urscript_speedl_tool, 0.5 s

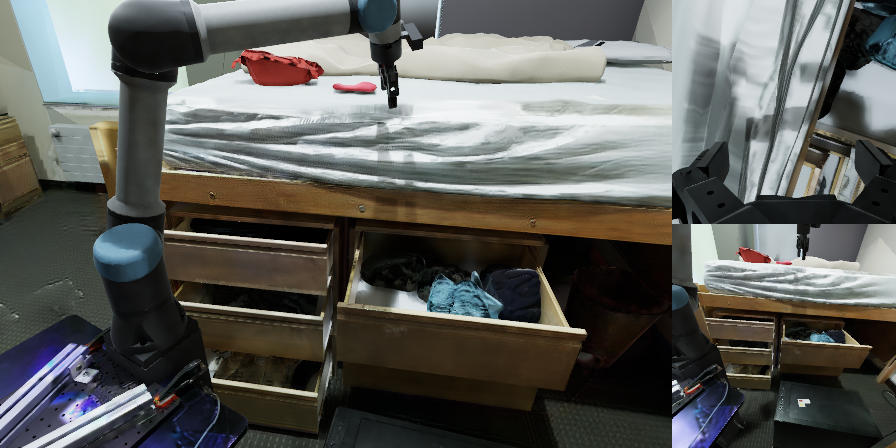R 139 207 1090, 15 93 34, 13 32 -94, 85. Camera 1432, 0 48 88, 100 0 0

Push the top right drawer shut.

speedl(in_tool([-0.097, 0.256, 0.007, -0.04, 0.01, -0.56]), a=5)
rq_move(1)
